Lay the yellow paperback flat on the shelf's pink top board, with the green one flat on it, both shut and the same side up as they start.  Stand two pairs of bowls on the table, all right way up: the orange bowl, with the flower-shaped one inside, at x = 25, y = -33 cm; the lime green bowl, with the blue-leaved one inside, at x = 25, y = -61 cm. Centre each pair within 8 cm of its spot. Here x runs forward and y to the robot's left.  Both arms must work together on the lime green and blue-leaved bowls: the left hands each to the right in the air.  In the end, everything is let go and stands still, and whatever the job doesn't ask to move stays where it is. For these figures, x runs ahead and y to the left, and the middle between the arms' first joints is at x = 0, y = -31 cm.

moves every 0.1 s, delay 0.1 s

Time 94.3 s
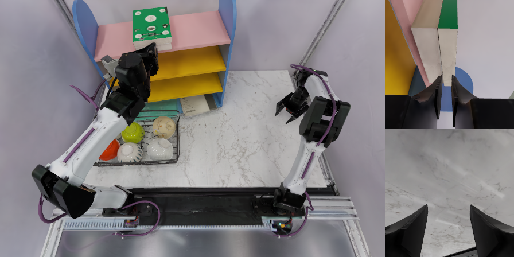C560 R609703378502600500559499419059 L467603387488503599501400503013

L498498490
L497497493
L498497495
L499497496
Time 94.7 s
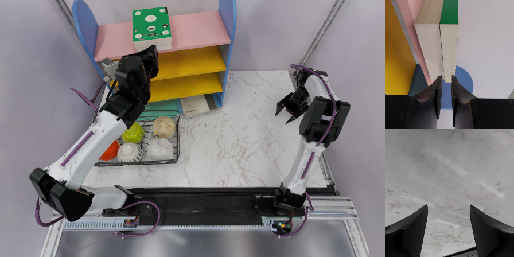C560 R609703378502600500559499419059 L467603385488503599501400503013

L499498496
L499498496
L499498496
L499497497
L499498499
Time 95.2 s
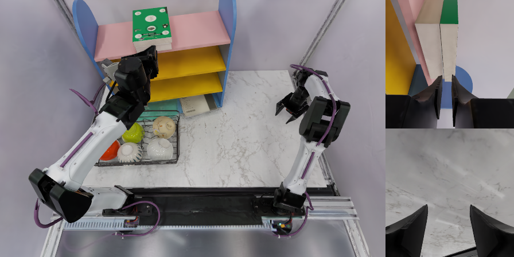C560 R609703378502600500559499419059 L467603384488502599500400502013

hold
hold
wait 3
L499507498498505507500
L498513496496509513500
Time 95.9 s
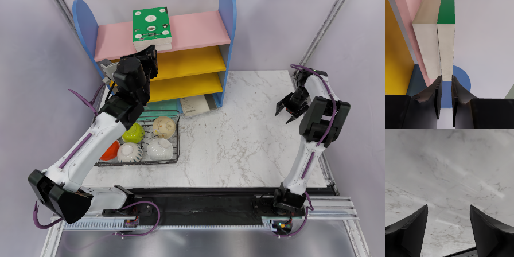C560 R609703378502600500559499419059 L467603384488502599500400502013

L497518493494514519500
L496519491494516523500
L499523490492518526500
L502529489491519528500
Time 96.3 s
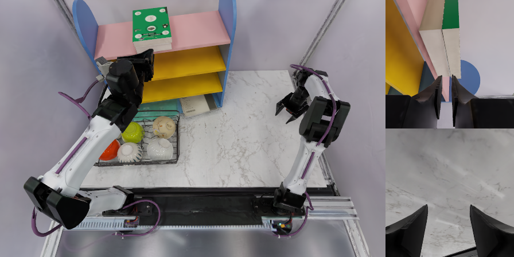C560 R609703378502600500559499419059 L464606382498504600515401504013

L503532490491519529540
L502535489491519529540
L501535488491519529540
L500533487492520529522
